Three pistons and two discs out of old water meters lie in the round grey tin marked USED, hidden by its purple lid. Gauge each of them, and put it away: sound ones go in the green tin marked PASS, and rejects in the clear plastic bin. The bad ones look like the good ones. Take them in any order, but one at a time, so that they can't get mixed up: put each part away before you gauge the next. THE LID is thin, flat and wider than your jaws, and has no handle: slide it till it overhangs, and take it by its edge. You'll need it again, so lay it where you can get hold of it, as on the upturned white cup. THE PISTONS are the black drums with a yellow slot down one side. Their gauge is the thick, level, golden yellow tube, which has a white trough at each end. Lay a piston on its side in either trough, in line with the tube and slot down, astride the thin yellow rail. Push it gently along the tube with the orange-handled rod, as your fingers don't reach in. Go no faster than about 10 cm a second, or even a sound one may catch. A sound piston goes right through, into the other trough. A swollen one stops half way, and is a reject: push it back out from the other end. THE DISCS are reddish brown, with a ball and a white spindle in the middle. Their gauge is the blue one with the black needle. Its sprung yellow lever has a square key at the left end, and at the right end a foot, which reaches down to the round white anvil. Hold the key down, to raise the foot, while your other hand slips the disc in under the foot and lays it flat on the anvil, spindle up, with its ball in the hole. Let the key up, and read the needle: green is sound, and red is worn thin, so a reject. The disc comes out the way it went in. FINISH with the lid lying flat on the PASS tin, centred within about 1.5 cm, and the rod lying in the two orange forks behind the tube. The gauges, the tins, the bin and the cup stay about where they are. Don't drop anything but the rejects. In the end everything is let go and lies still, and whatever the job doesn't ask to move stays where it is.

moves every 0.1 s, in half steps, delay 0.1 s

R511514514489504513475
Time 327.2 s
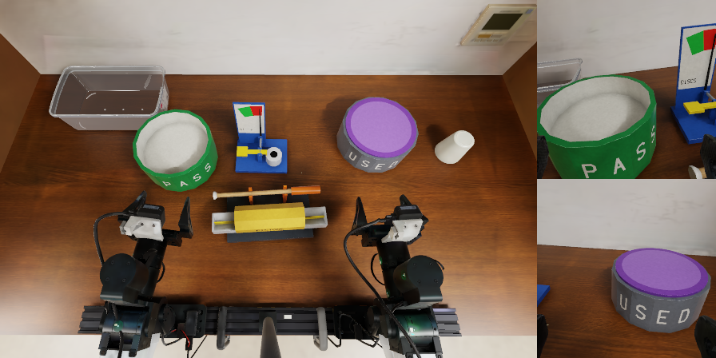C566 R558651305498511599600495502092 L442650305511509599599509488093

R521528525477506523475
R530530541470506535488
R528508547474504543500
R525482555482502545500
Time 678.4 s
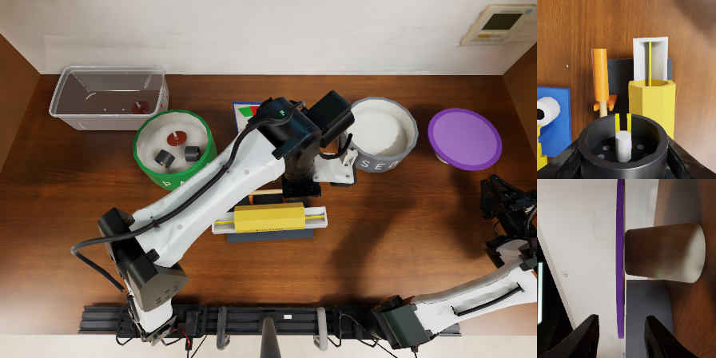C566 R641676326475501597500600499030 L515642308520598508503507400044

L432472535502492498490
L431480533502488496490
L431490533502486496490
L429502533502482496490
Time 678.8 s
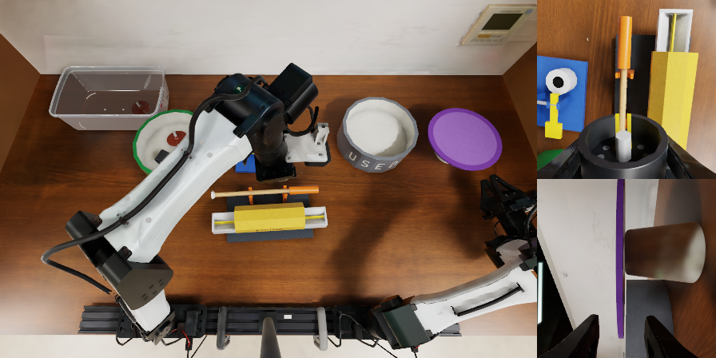C566 R641676326475501597500600499030 L503636315521597511511509401044

L432512535502480496490
L432518537502480496490
L432520537502480496490
L434522537502480496490
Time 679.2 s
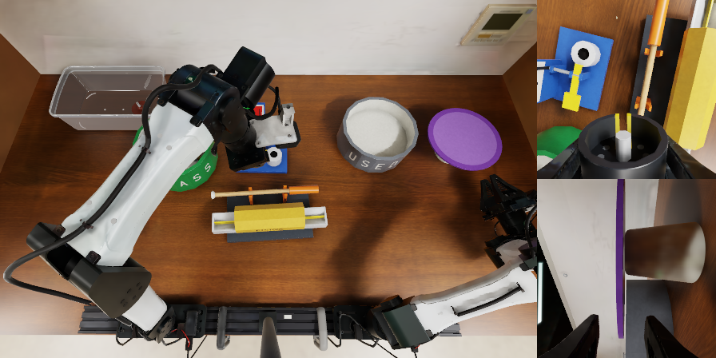C566 R641676326475501597500600499030 L490634322523596518524512404044

L434524535502478494490
L434526537502478494490
L432528535502478494490
L434530537502478494490
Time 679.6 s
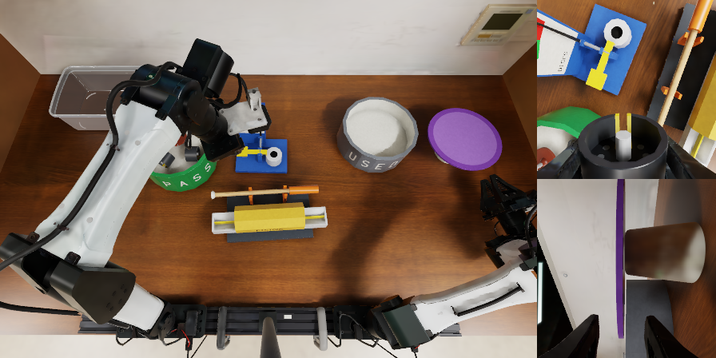C566 R641676326475501597500600499030 L478635330525594526538515409044

L436532537500478494490
L436532537500478492490
L436534537502478492490
L436536537502478492490
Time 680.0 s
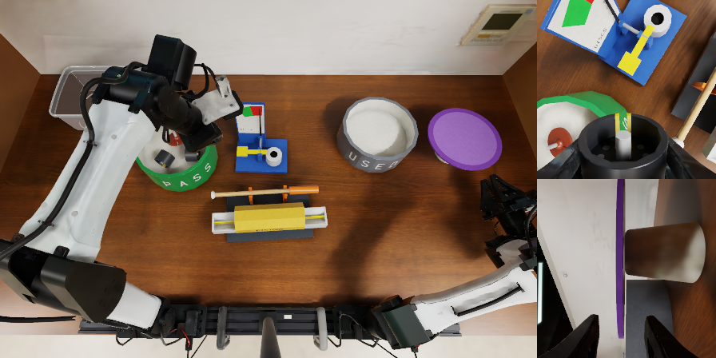C566 R641676326475501597500600499030 L467636336524592532549517415044

L438536535500480492490
L438538537500478490490
L440542539500478490490
L440550539498478490490
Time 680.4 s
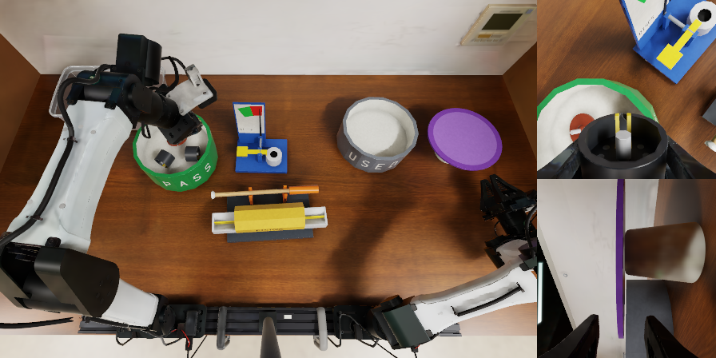C566 R641676326475501597500600499030 L454638345524588542562519424044

L440556541495476488490
L440564543493474488490
L440574545491474486490
L442580545489474486490
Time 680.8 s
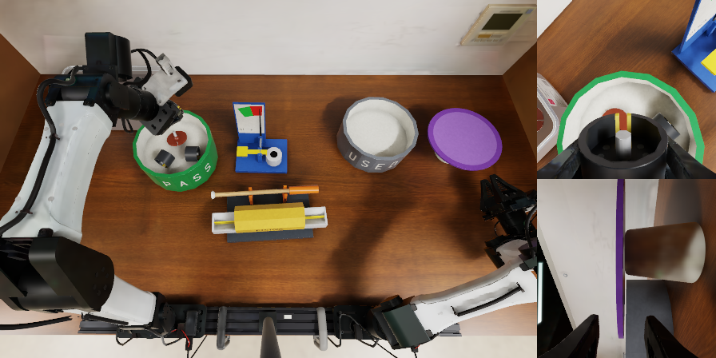C566 R641676326475501597500600499030 L442638353522583551572522434044

L440582545489474486490
L442582545491474484490
L442578547491474484490
L442580547491474484490
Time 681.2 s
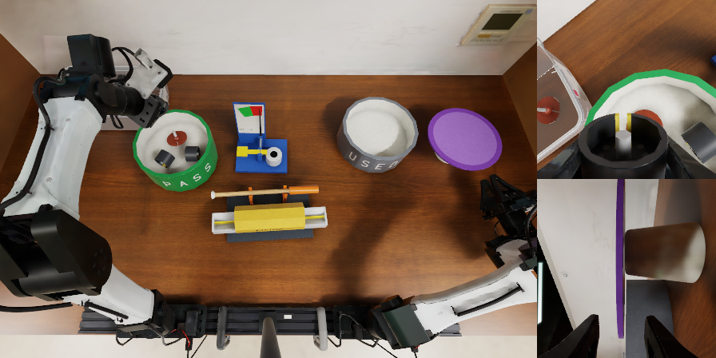C566 R641676326475501597500600499030 L433642360519581556580520444044

L442578549493472484490
L443570555497472484490
L441564557499472484490
L441562559499472484490
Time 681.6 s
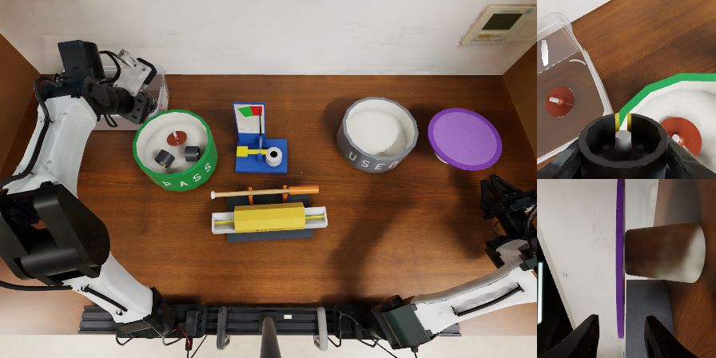C566 R641676326475501597500600499030 L421649368515579560589516457044

L443564559499472484490
L443566561499472484490
L445568563499472484490
L445570563499472484490
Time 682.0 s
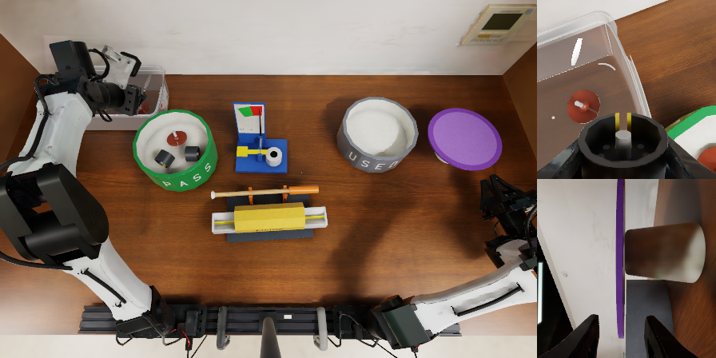C566 R641676326475501597500600499030 L411653377511575565594513470044

L445572563501470484490
L447574565501470484490
L449576566499470484490
L453580566499468484490
